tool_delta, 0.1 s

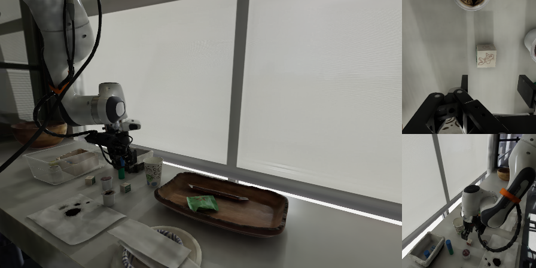R -301 348 800, 7 99 11, -88 1 48, 63. Camera 445, 1 23 97, 100 -4 0

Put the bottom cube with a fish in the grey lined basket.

R510499513500498498499
